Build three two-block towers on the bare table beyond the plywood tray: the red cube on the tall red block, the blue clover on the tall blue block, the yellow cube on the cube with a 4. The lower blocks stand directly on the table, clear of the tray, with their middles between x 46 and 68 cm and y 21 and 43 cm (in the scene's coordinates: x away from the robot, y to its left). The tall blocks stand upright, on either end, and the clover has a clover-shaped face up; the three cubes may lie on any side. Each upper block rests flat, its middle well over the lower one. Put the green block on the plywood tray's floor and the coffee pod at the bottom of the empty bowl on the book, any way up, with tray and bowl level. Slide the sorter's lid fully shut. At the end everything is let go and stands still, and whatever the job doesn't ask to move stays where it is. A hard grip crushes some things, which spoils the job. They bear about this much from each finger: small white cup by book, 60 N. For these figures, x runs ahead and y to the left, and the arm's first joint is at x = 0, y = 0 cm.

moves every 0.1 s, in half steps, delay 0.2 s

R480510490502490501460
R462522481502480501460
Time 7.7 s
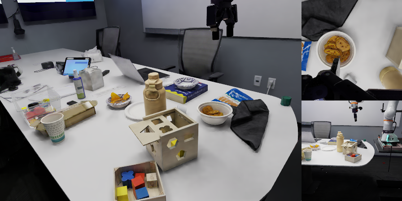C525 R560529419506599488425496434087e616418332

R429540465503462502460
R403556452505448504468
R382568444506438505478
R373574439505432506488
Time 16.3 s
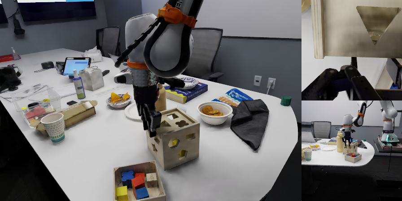C525 R492591382500600500543500410044e566440357

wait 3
R499482494
R497464488
R498438480
R500416474
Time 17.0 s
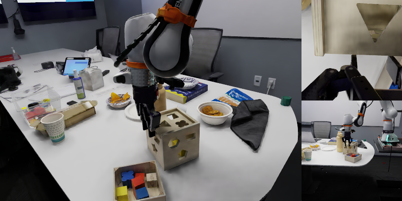C525 R491591382499600500544500410044e566439357

R497424468500528497500
R494442462498554499500
R496470449498572499500
R496494436498580499500
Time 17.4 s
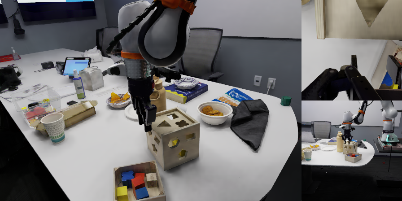C525 R488582379500600500537501407044e568437354

R500506429498584499500
R501512427498586499500
R502516428500586500500
R502520433500586500500
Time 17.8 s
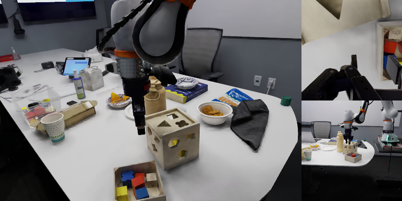C525 R486582370500600500499500400044e567436349

R500522434502586501500
R498524435500588503500
R498524435502588504500
R498524435500588503500
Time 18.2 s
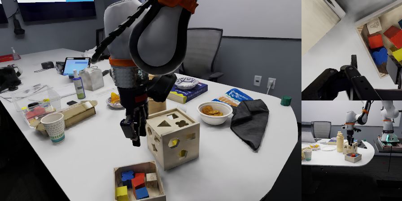C525 R485584360502600500459500409044e565436344

R498524435500588503500
R496522436500588503500
R497530452503570502500
R499536466503552502500
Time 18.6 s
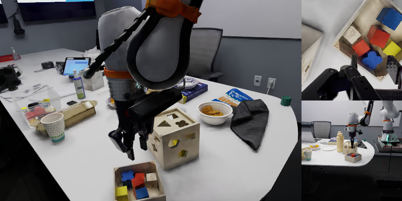C525 R484588350501600499425501434044e561438338

R501530483502532504500
R500520497500520503500
R499510504500512503500
R498502503500510503500
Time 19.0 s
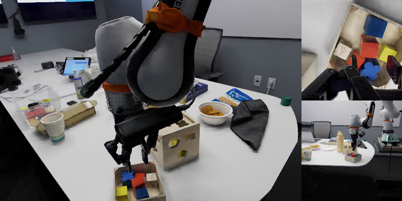C525 R484592345501600500414501449044e559440335

R496498502500508503500
R496498499500508503500
R498500499500506503500
hold
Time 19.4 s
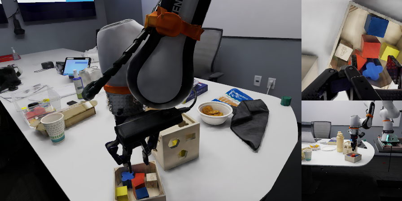C525 R484593346501600500413501451044e558440334

hold
R504502498
R504502501
R504500501
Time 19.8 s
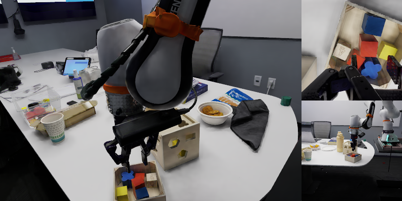C525 R483592345500600500412500453044e558440334

R504500501
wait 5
R498514499500504500500
R496530499500508500500
R494538498500510500500
R491544498500508500500
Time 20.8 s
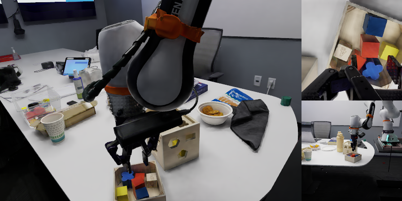C525 R484593346500600500411500454044e558441333

R487542497
R482540497
R480536497
R478536496
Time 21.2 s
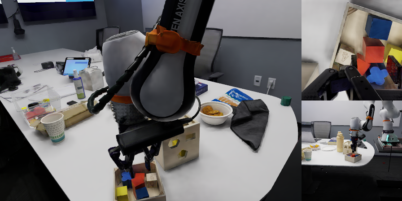C525 R485599346500600500410500456044e555444333

R479528494
R481520492
R482512494
R484508495
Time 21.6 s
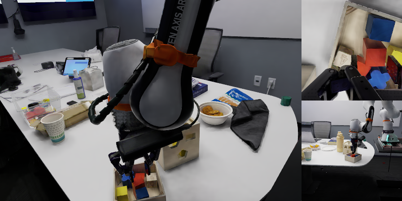C525 R484602346500600501410500456044e553446333

R486506495
R492506497
R498504499
hold
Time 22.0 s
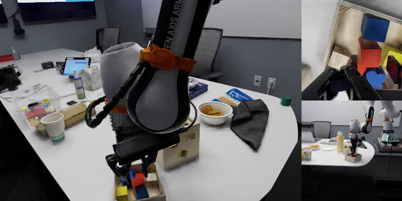C525 R482603345499600500410499457044e552448333

R503510502
R503518502
R503524502
R502526501
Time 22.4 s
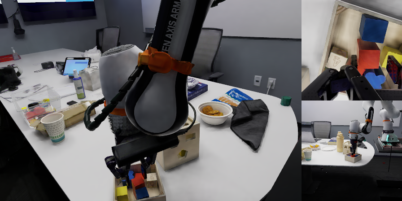C525 R482604345500600500410500457044e551449333

R499526502
R496524502
R495522504
R496520505
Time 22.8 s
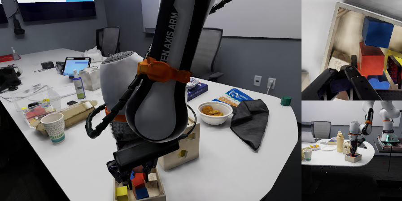C525 R483608345501600500410501457044e549451333

R496516505
R498510503
R498504503
R498500503
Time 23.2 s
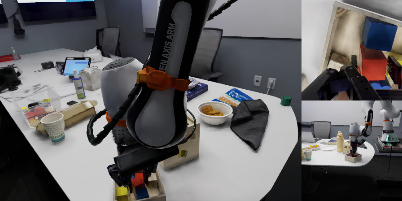C525 R483611345501600500410501457044e547453333

R498498503
hold
hold
hold
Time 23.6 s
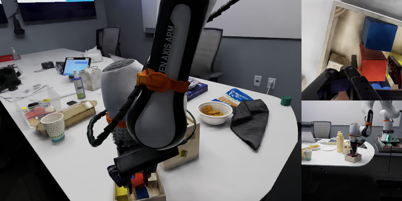C525 R482611345500600500410500457044e547453334

hold
hold
hold
hold
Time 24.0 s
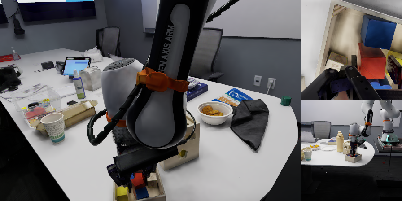C525 R482611345500600500409500458044e547453334

R503500500501498498460
R504500501501498498460
R504500501501498498460
R503500500501500498468
R503500500501500498471
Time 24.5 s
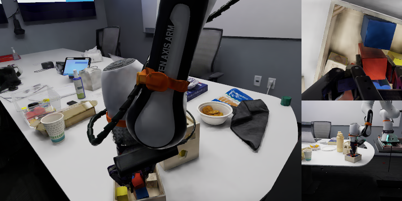C525 R482611345500600500410500457029e547453334

R503500500501500498471
R503500500501500498471
hold
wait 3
R516480499
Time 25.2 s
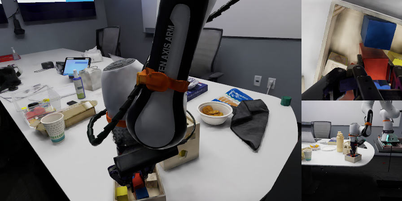C525 R482611345500600500410500457029e547453334

R527460498
R527430498
R521404499
R512374501
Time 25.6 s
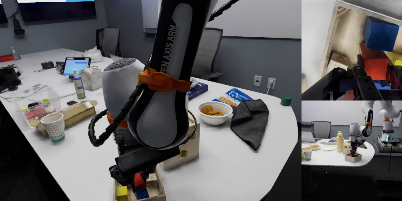C525 R484610345501600501410501456029e549451333

R506356505
R492366537499510502490
R480384565499518502490
R455434604499526502490
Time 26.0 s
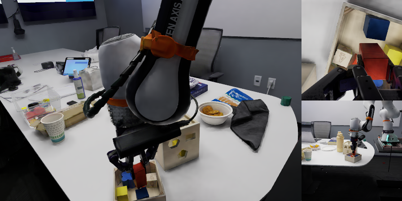C525 R483594346501600500410501457029e556443333

R431478631500532500490
R419512647499536502490
R413534651497538500490
R413548648497538500490
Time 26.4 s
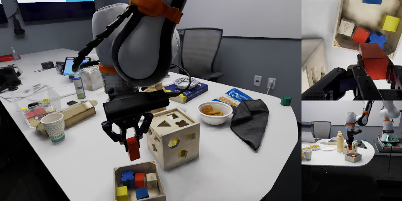C525 R478585363500600501405501468029e558441337

R411552644497538500490
R410548638497536500490
R411546634496536502490
R420544620498534503490
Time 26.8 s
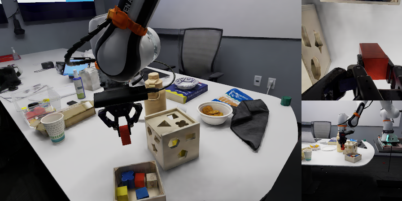C525 R470591384501600501401501485029e551450345

R427546608498532503490
R439558579498524503490
R449568556496516502490
R460572532496510502490
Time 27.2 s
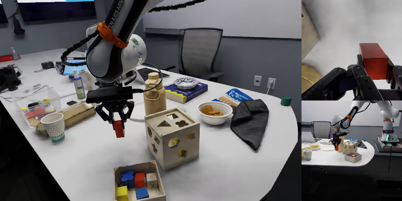C525 R462596401501600502400501498029e545462351

R468570518496508502490
R473560509496508505490
R474550508496508505490
R474532508495506506490
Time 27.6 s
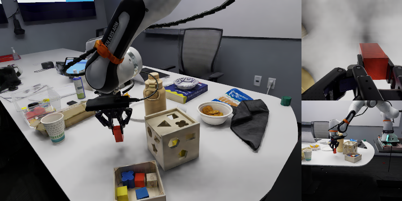C525 R460606404503600502400503500029e541471354

R474518508497506508490
R475508509497506508490
R475502509497506508490
R478502508497506508490
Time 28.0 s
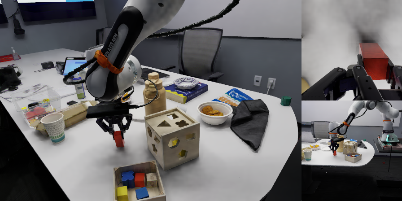C525 R460610404504600502400504500029e540475354

R479502507497506508490
R484504508495506506490
R488504506496504505490
R493508502
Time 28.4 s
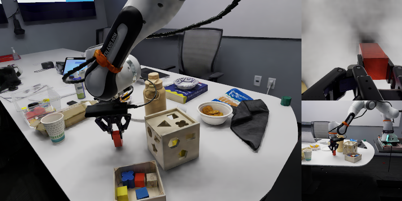C525 R458610404502600501400502502029e540476355

R496510499
R498512496
R498512496
R500508497
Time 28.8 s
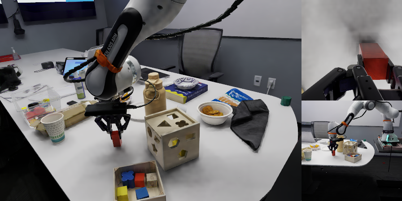C525 R457611405500600499400500503029e540477357

R501504498
hold
hold
hold
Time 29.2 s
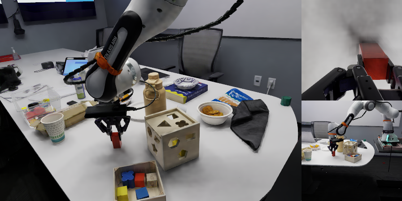C525 R457612405500600500400500503029e540478357

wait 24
R503500500500500500523
R503500500500500500523
R503500500500500500523
R497496500500500500515
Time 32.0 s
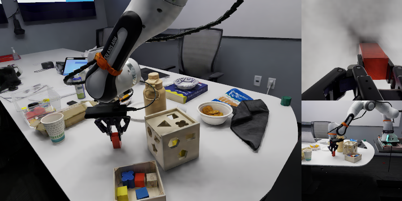C525 R458613405500600500400500502036e540478356

R490492503502500501507
R489490504
R490492503
R492494504
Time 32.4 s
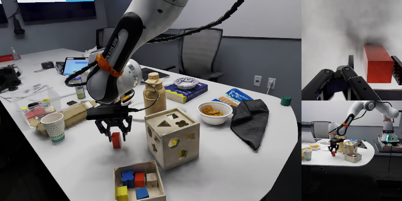C525 R458613404501600500400501502052e540478356

R495498504
R496500502
hold
hold
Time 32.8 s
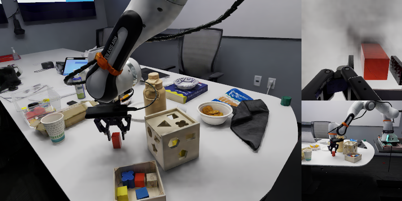C525 R457612405500600500400500502052e540476356

R504482498
R511462496
R513432493
R519408489
R533394465498498496500
R545388442496496495500
R559418404496490495500
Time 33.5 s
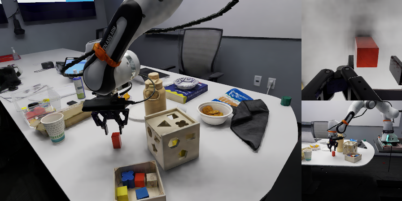C525 R456602405498600501400498502052e542470354

R570450374499484494500
R584482353499478494500
R591500343501476496500
R596508341501476498493
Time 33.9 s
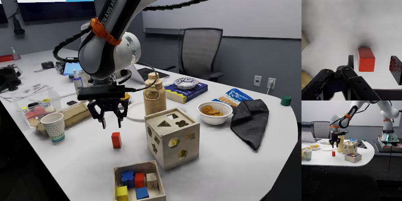C525 R460592391499600499400499497052e546458348

R596506344501476498493
R595500348501476498494
R592496349502478501500
R585494358502480501500
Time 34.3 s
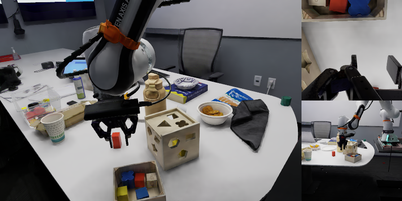C525 R470596367501600499401501484045e550450339

R581494366502482501500
R572494384502484501500
R564494398502486501500
R548504428502490501500
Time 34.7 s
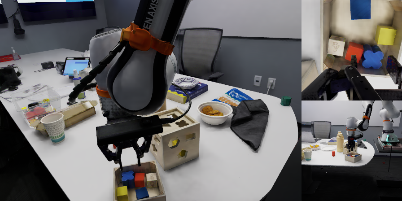C525 R480597346501600499403501474045e554445332

R535514451502494501500
R523512477
R515508491
R507504498
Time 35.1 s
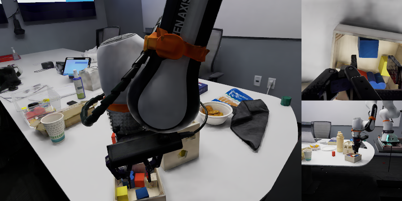C525 R486599337501600500405501469045e555443328

R504502498
R502500497
R502500497
R504500498
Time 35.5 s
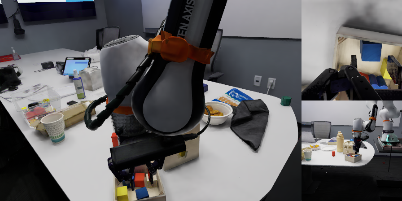C525 R486599337501600500405501469045e555443327

R504500498
hold
hold
hold
